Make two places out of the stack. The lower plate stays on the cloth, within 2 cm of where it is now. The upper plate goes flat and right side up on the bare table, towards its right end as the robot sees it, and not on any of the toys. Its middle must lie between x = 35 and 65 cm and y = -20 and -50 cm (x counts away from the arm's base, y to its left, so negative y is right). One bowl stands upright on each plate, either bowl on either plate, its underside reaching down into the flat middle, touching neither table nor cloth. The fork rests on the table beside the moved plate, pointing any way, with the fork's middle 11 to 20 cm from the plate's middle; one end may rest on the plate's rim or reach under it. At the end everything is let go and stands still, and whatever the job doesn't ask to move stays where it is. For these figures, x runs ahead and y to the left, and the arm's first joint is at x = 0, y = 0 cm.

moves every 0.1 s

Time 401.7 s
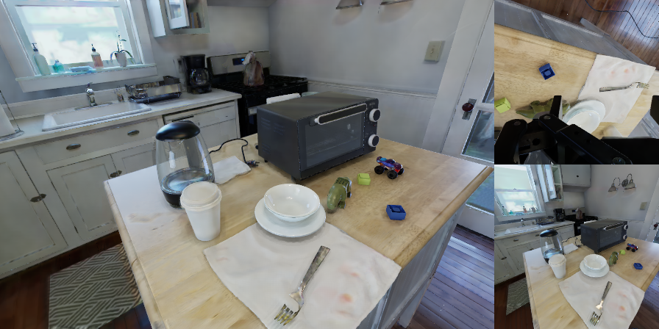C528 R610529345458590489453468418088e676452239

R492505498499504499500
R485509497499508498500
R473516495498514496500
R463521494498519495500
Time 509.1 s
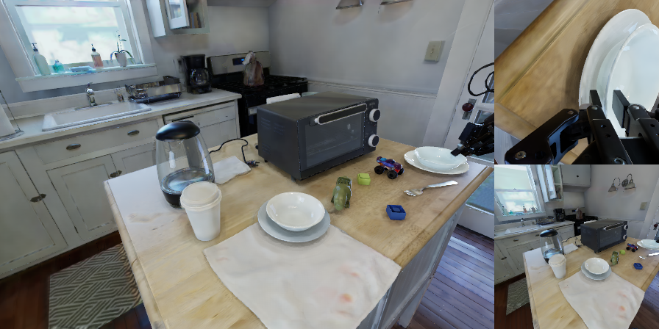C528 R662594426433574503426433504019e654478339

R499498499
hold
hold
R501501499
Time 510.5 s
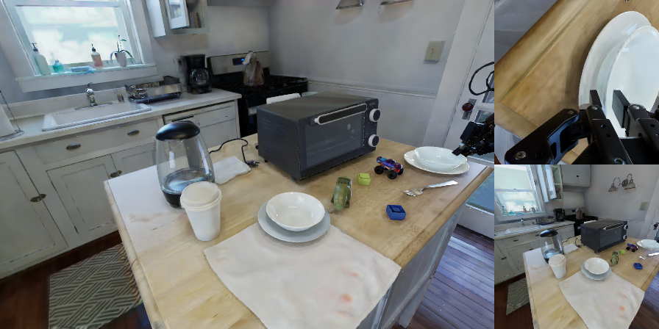C528 R663593425434575503425434504019e654477338

R515472500
R515455500
R514442500
R512431500500499502533
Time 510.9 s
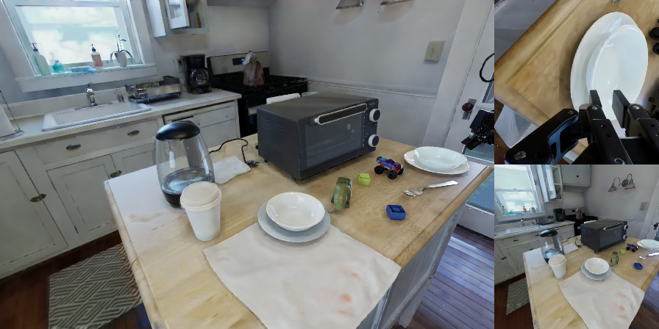C528 R668583425435576503424435504021e654473335

R510425500500499502533
R507433499500499503529
R505444499499499503520
R502466498499499502510
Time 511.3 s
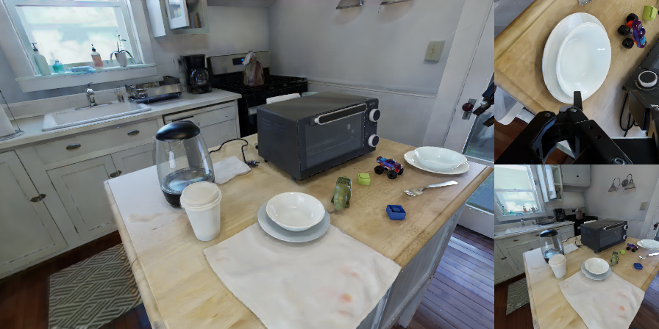C528 R670563425434575504425434503052e655466330

R501484499
R500495499
hold
hold
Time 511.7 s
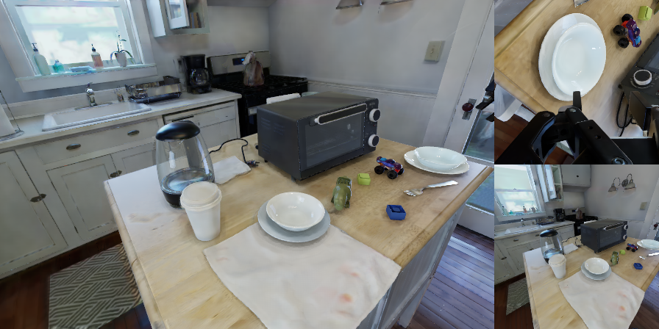C528 R670561425435576504425434503053e655465329

hold
hold
R501500502
R501501503
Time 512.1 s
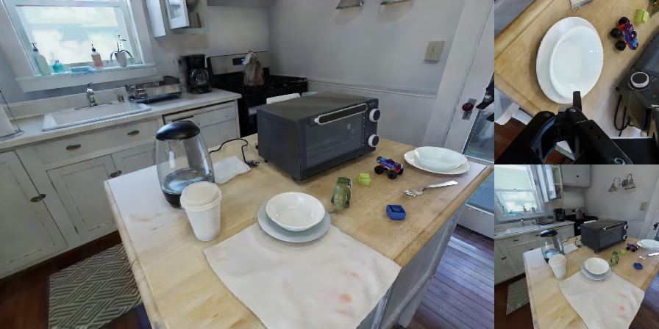C528 R670560424434575503425434503053e655465329

R501501503
R500501503
R499500502
hold
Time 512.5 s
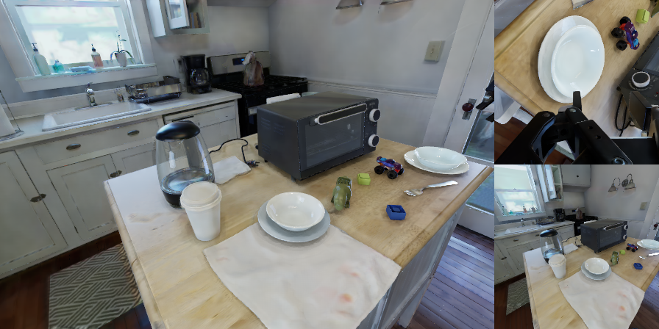C528 R670561425434575502425434503053e655466330

hold
hold
hold
hold
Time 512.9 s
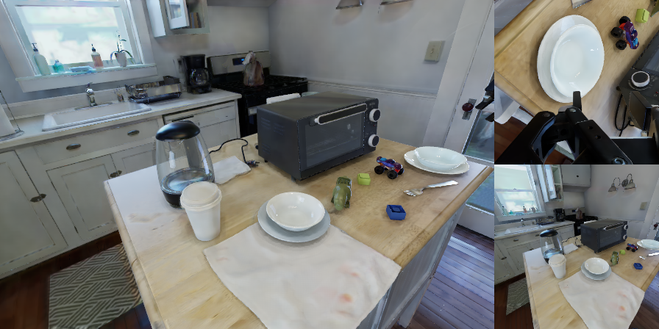C528 R670561425433575502425433503053e655466330

hold
hold
hold
hold
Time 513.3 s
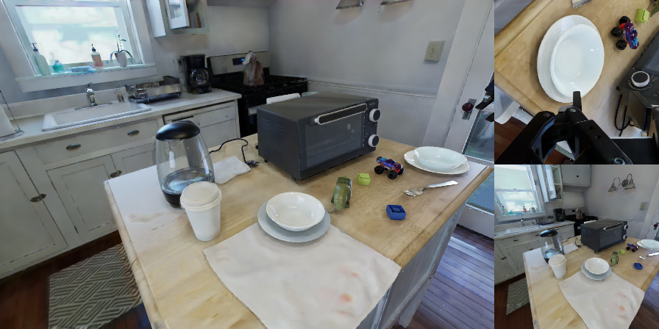C528 R670561425433575502425433503053e655466330

hold
hold
hold
hold
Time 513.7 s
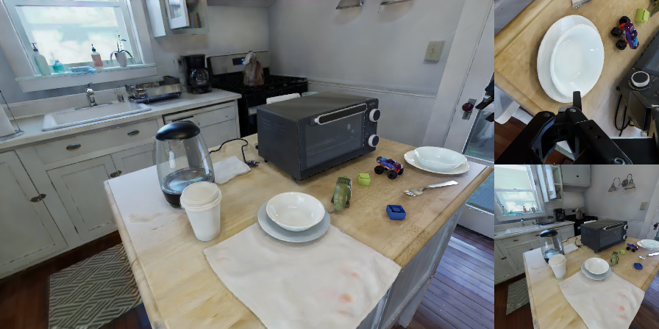C528 R670561425433575502425433503053e655466330

done
